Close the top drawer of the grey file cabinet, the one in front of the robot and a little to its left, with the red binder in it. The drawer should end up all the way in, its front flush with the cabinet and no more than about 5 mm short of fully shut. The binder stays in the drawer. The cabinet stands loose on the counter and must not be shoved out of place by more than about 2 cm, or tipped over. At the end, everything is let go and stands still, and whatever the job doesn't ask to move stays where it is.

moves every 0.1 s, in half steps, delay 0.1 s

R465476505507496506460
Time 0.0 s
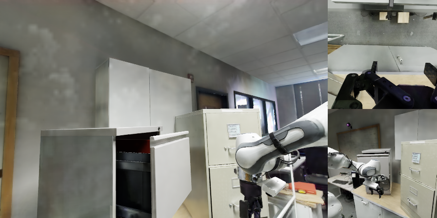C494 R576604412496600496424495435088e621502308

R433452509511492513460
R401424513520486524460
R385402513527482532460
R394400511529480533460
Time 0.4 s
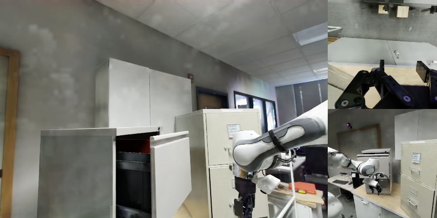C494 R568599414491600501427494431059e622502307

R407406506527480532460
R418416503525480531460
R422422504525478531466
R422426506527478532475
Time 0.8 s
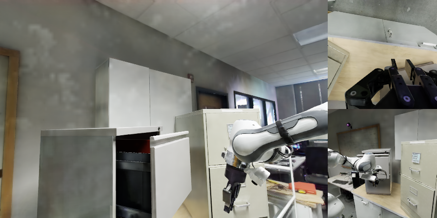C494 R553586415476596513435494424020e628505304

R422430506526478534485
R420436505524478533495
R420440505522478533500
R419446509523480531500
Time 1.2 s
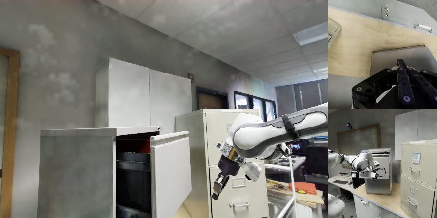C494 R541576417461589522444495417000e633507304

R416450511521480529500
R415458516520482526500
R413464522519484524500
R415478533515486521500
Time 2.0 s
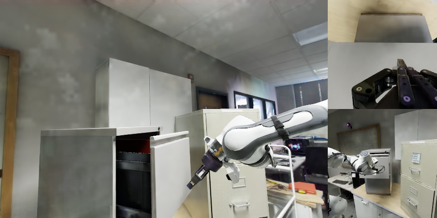C494 R518567421439574529456499410000e634505316

R452490539
R455490538
R455490536
R446492539
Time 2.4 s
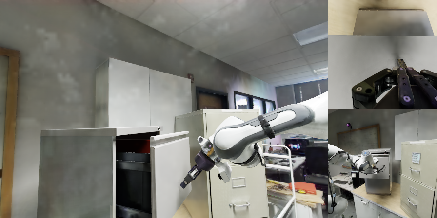C494 R512567424439574528457499410000e629502322

R434492544
R415492554
R398492562
R389490565
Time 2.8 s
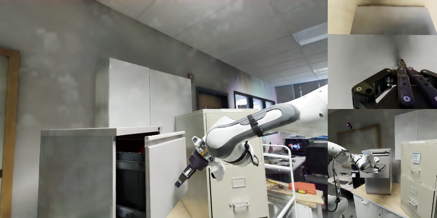C494 R506567427439574527457498410000e624500326

R382490568
R387490567506500500500
R394490563506500500500
R406490558506500500500
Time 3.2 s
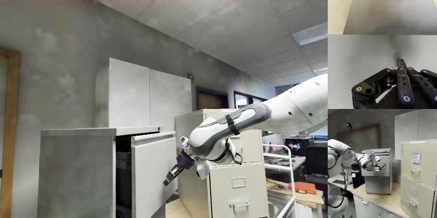C494 R493567433439574527457498410000e612498333

R418490550
R439490542
R449490536
R456490534
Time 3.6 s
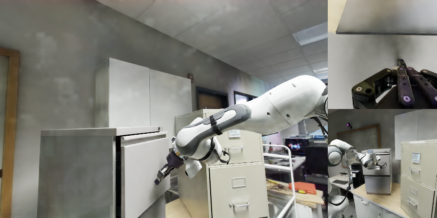C494 R484567437439575528457499410000e602497337

R461490531
R463490529
R466490528
R466490528
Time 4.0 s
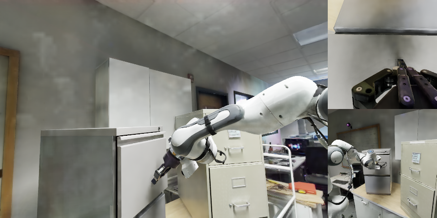C494 R481567439439574528457499410000e599498338

R468490527
R468490527
R468490527
R468490527
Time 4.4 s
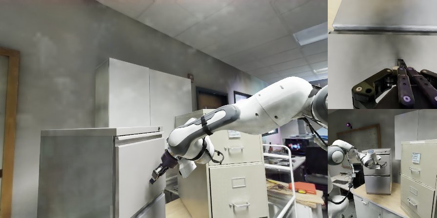C494 R479567440439574528457499410000e596498339

R470490525
R473490524
R478490521
R480490520
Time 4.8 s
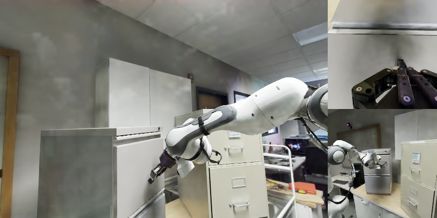C494 R477568441439574529457499410000e595498340

R483490518
R483490518
R483490518
R483490518
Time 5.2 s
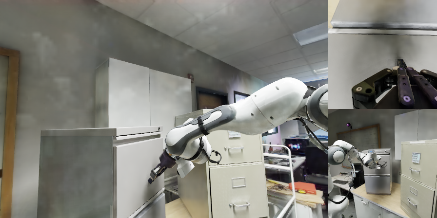C494 R477568441439574528457499410000e594498340

R483490518
R483490518
R507490506
R533490494
R559484481501500502540
R581480468501500502540
R594478457502498501540
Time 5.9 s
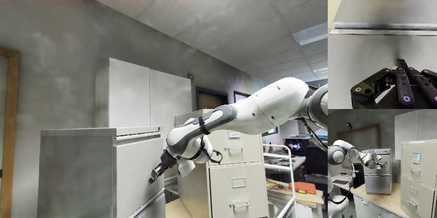C494 R479567441439574529457499410008e596498339

R583480454502498501540
R573480451501498502540
R561482452500500500540
R553484458500500500540
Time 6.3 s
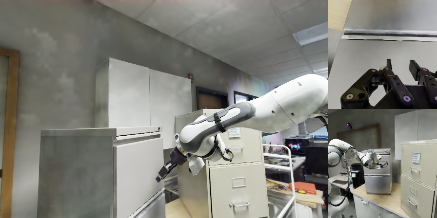C494 R489564439438573529457500410045e606497336

R547486463498500499537
R542490466499500498528
R537494471499500498519
R537490471499498498510
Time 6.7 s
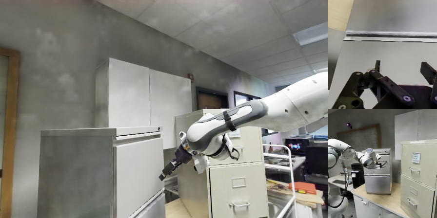C494 R493561436438572530457500410082e612498333

R539486469
R534488472
R530492475
R525498476
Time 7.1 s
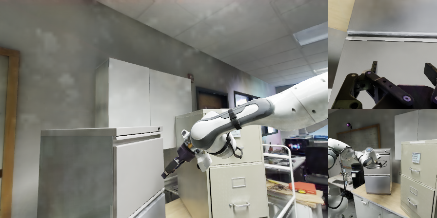C494 R496559435437572530457500410088e615498331

R520502479
R520504480
R517502484
R511500489
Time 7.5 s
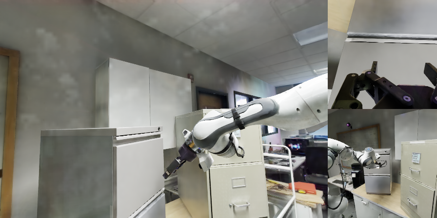C494 R497559433438573529457500409088e617498330

R508500494
hold
hold
R497500503
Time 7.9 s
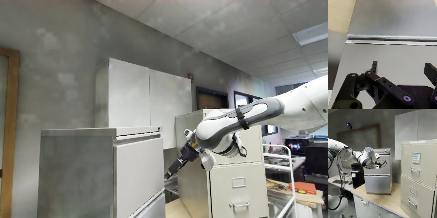C494 R499559432438573529458500409088e618499329

R497500503
R497500503
R497500503
R497500503
R497500503
R497500503
R497500503
R497500503
R497500503
R497500503
R497500503
R497498503
R497498503
R497498503
R498498501
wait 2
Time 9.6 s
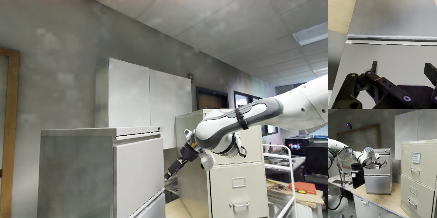C494 R499559432438573529458500409088e618499329

hold
hold
hold
hold
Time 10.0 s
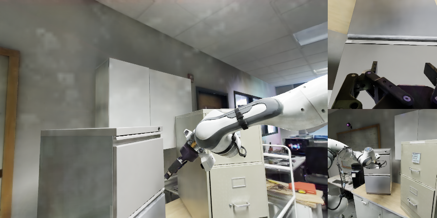C494 R499559432438573529458500409088e618499329

hold
hold
hold
hold
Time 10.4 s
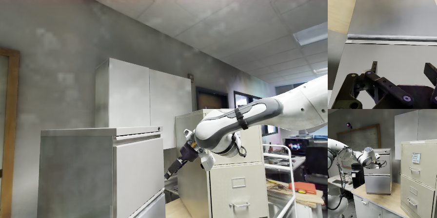C494 R499559432438573529458500409088e618499329

hold
hold
hold
hold
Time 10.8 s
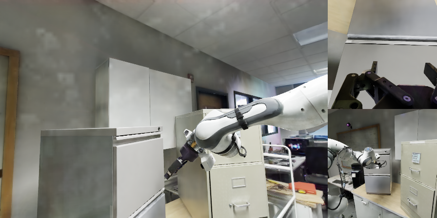C494 R499559432438573529458500409088e618499329

done
